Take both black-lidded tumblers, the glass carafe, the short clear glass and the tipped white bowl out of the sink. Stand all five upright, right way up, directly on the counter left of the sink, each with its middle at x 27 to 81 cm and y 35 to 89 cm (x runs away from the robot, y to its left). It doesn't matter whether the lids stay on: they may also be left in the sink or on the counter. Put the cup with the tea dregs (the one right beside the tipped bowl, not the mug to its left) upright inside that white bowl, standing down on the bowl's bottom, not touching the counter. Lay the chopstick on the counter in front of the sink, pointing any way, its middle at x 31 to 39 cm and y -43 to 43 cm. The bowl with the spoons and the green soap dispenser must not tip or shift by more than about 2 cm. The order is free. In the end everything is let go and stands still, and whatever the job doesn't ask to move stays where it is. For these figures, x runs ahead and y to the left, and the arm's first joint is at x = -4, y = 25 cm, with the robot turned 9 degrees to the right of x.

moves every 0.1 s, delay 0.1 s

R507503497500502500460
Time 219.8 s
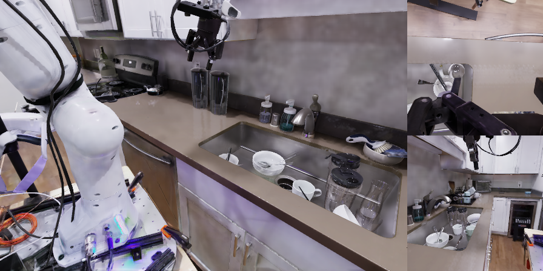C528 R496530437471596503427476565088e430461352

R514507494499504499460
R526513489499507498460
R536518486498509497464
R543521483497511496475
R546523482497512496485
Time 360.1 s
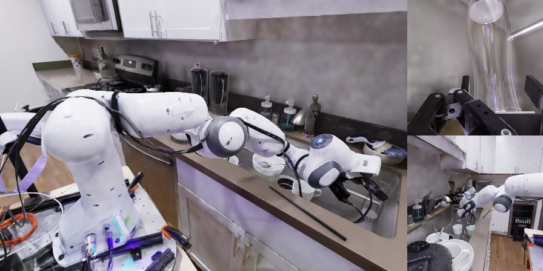C528 R664636389577564499502499600070e508567373

hold
hold
R499501501
R499501502
R499501502
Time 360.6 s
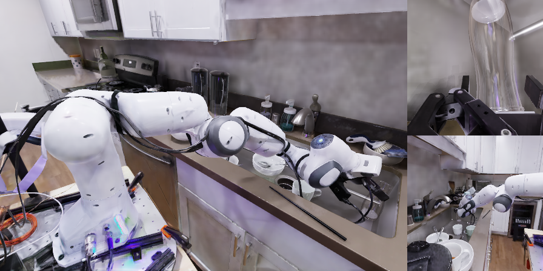C528 R664636388577564498503500600070e508566373

R499501502
R499501502
hold
hold
hold
hold
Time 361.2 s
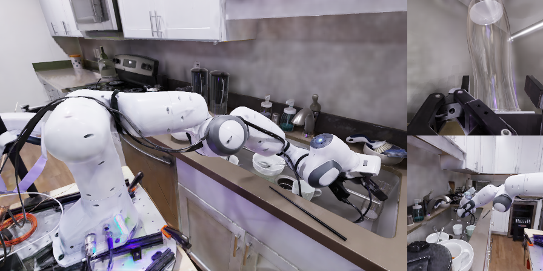C528 R663637389577564498503499600070e508566374

hold
R500499500500499500460
R500499500500499500460
R501499499499499500460
R501499498499499500460
R501500498499500500460
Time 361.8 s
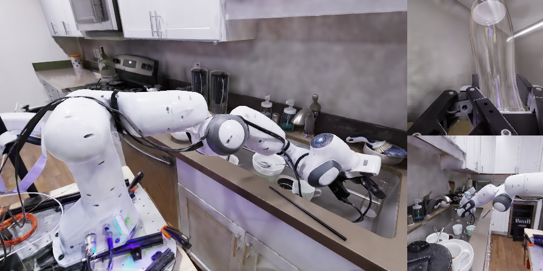C528 R663636389576565499503499600049e508565374

R501500498499500500460
R501500498499500500460
hold
hold
hold
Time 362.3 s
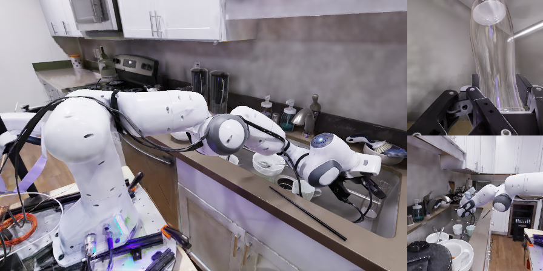C528 R663636389576565498502500600048e508565374

hold
R499492501
R497484502
R495469502
R492454504
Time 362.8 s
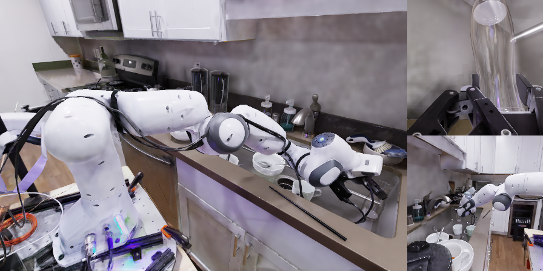C528 R663635388576565498502501600048e508562375

R483438506502499499490
R473428508
R454429510502496501490
R436435512501494503490
R436465508500495505490
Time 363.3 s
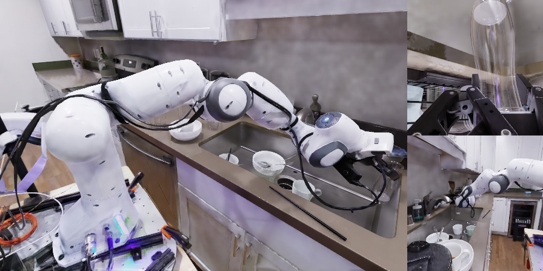C528 R664604391581558502498499600048e509536379

R419491502498494509490
R429514495497496508490
R430496499498494504490
R437479503499493501490
R439467505499492500490
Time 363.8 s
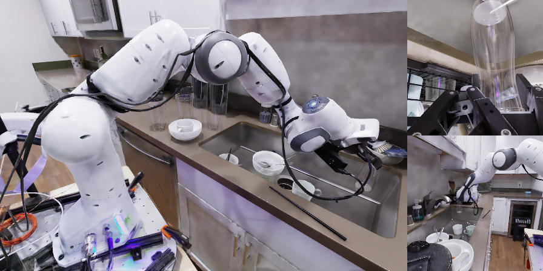C528 R644604392576565507491499600048e503511376

R440462507499492500490
R440462508499492500490
R439466510499492499490
R440469511499492499490
R441472512499493498490
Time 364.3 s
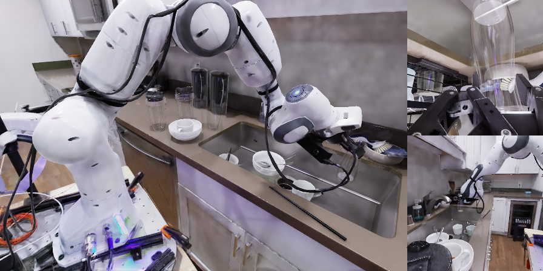C528 R629595396574565514482499598048e497496369

R442473513500493498490
R444474515500493498490
R445475517500494498490
R447476518500494498490
R448477521501495498490
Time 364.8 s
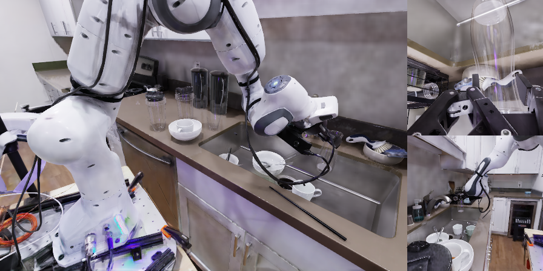C528 R611588404572566522471500596048e487484365

R450478522501495498490
R452478522502496498490
R453478522502496498490
R455478524502496497490
R456478526502496497490
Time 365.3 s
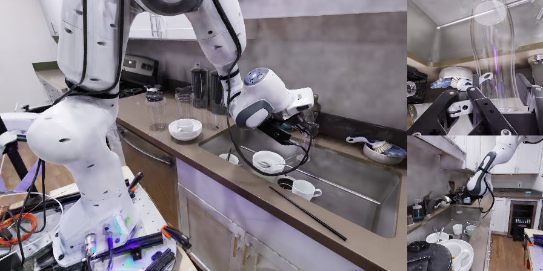C528 R595585415569567528462501593048e479477366

R458478528502495497490
R459477531502495497490
R461477532503495497490
R463477533503495497490
R465477534503495498490
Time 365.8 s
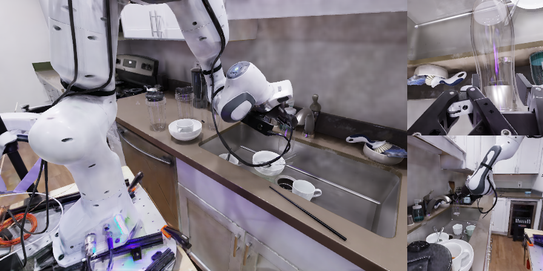C528 R583582426567567534454501589048e472473367

R466478534503495498490
R468478535503495498490
R469479536502495498490
R470480537502495498490
R470480537502495499490
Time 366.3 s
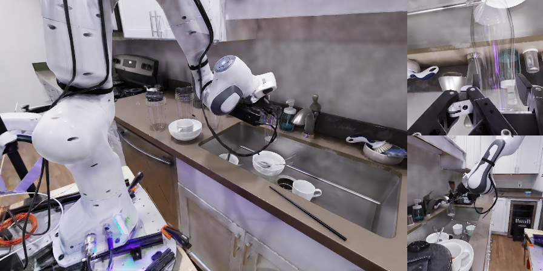C528 R571578443563565542444501583048e466471370

R471481537502495499490
R472481536502495500490
R473482536502495500490
R474482537501495500490
R475481538501495500490
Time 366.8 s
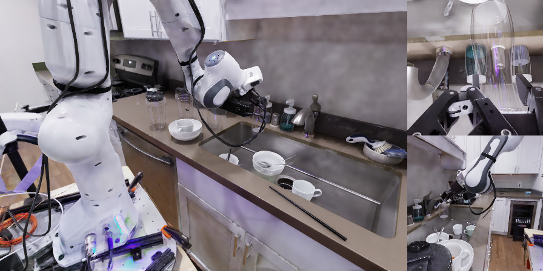C528 R561575457559565548436500577048e463470373

R476481540501494499490
R477481541501493499490
R479483540501493499490
R479485541501493499490
R480486542501493499490
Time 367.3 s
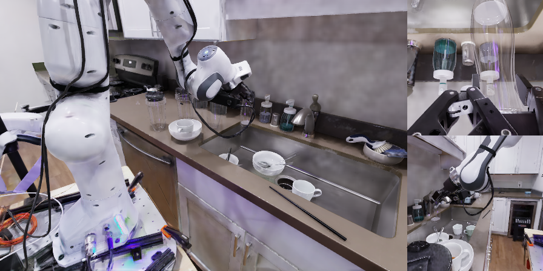C528 R550572472553566554428500570048e460469376

R480487544502493499490
R481490545502493499490
R482493546502493499490
R482495547502493500490
R483497548502493500490
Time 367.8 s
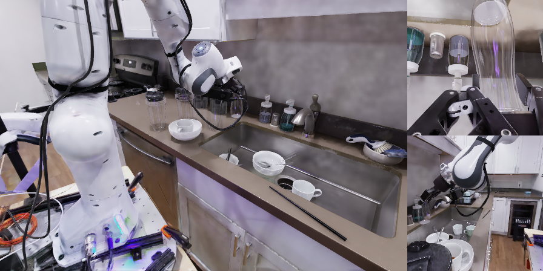C528 R539570489546565561420500560048e459471380

R484498548501493500490
R486499547501493499490
R486500548502493499490
R485500549502493499490
R486502549502493500490
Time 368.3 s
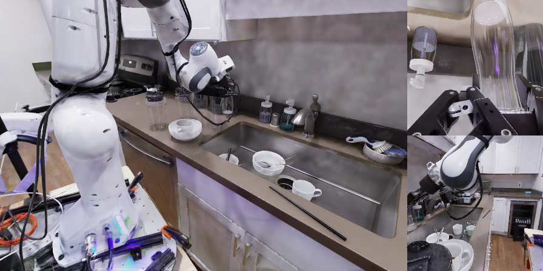C528 R531571503539565565414500551048e461473386

R486502549502493500490
R486502549502492500490
R486507548502492499490
R486511547502493499490
R490521540502494499490
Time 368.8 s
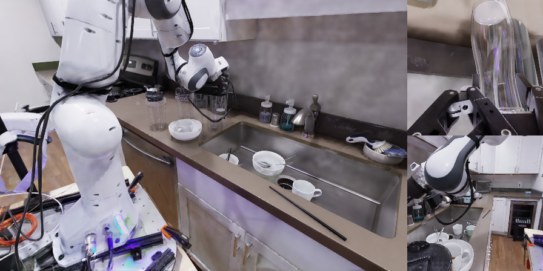C528 R523574520530566569409499541048e464479393

R495526531502496499490
R501525522502498499490
R505521516502499498490
R506515513503500497490
R505510511504501497490
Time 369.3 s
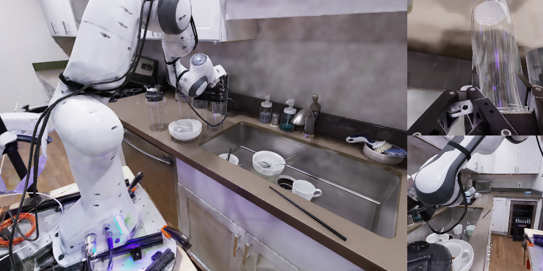C528 R520586526526568569407499536048e468485400

R505507510504501497490
R504504509504501497490
R504503509504501497490
R504502508504501497490
R504500508504501497490
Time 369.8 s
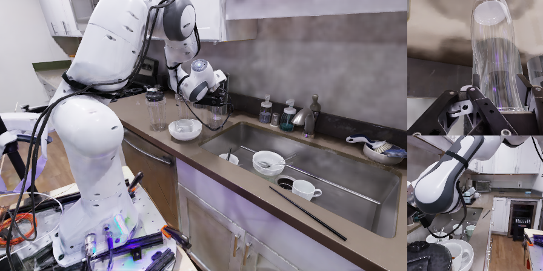C528 R520590527526567569407499536048e470488402

R503501507504501498490
R503502507503501498490
R503502506503501498490
R502502506503501498490
R502502505503501498490
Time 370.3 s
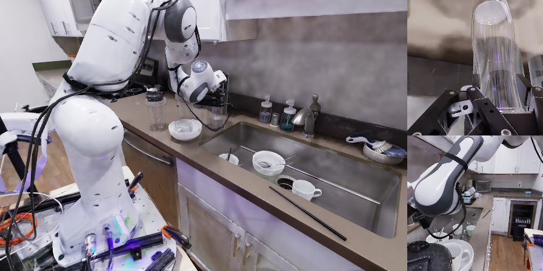C528 R521590527527566570407499536048e471489402

R502502505503501499490
R502502505503501499490
R501502505
R501502503
R500502502
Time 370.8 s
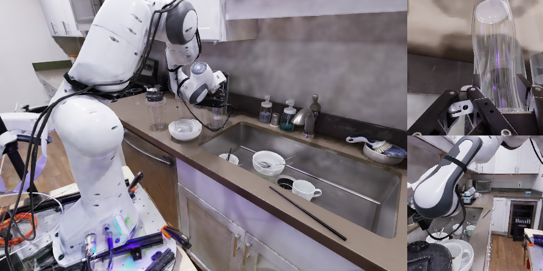C528 R521590528528564571407500537047e471490403

R500502500
R500502499
R499502499
R499502498
R499502498499500500531
R499502498499500500531
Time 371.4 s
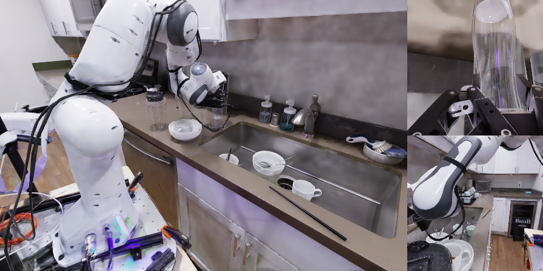C528 R521590529528564572407500537047e472491403

R499502498499500500531
R500500499499500500522
R501495500500500500513
R501493500
R501493500
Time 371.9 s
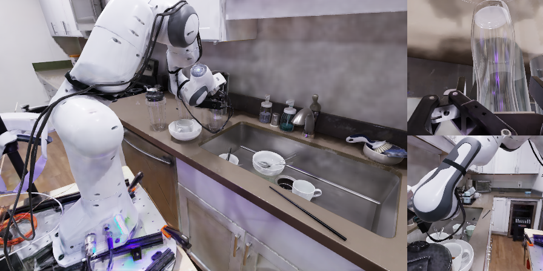C528 R521592529528565571407499537078e472492404

R501494500
R500495499
R500497498
R499499498
R499501498
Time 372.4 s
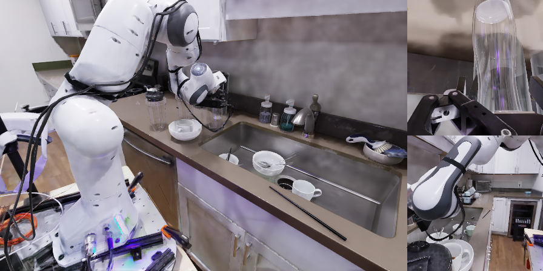C528 R521590529528564572407500537078e472491403

R499502498
R497496493
R495490487
R491478477
R487469469
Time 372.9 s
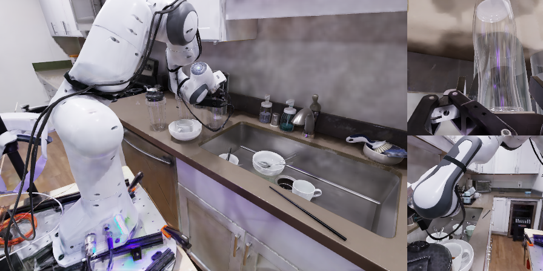C528 R521588528528564572407500537078e470488400

R482458457498501501500
R478450447496501502500
R475447437490501505510
R474447429483501507510
R481462442486501505507
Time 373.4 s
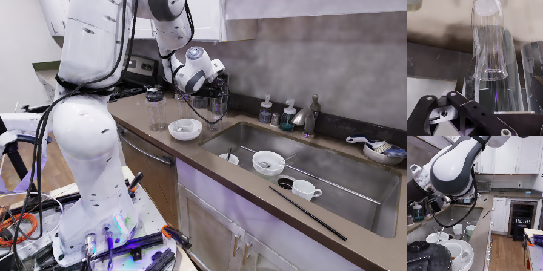C528 R515572514525569568406499535088e461475387

R483464442484502505500
R482468443482503507500
R486476458486503506500
R492481474493503503500
R495490487498503501500
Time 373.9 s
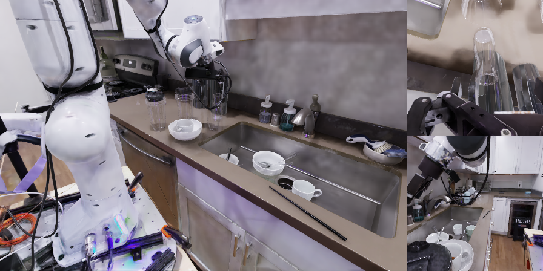C528 R510560496520583552406501535088e443465373

R497498495500503501500
R499500499501503501500
R501499501502503501500
R501497502502502501500
R501497503
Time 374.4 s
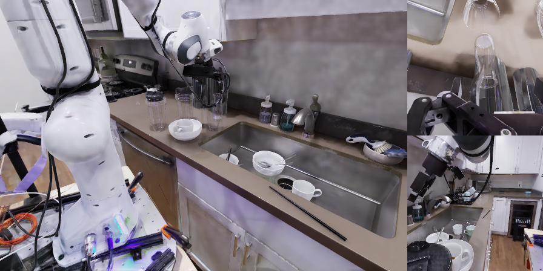C528 R509560494520584551407500537088e440464372

R501496503
R501496503
R501497503
R501497503
R501498502
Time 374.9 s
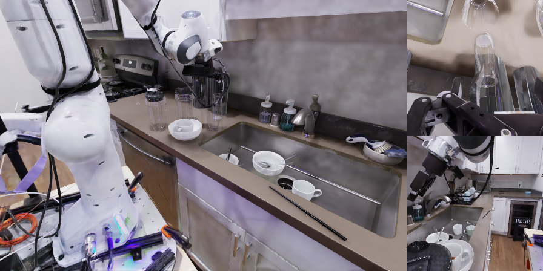C528 R509560495520583552407500537088e439464372

R501499502
hold
hold
hold
hold
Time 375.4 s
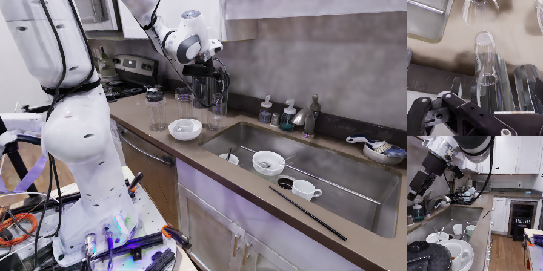C528 R509559495521583552407500537088e439464372

hold
hold
hold
hold
hold
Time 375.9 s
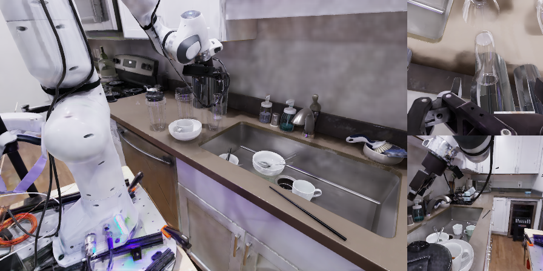C528 R510559495521583552407500537088e439464372

hold
hold
hold
hold
hold
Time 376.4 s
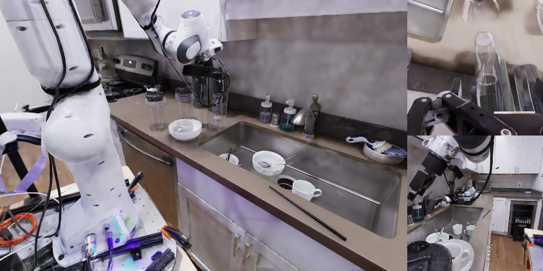C528 R510559495521583552407500537088e439464372

done
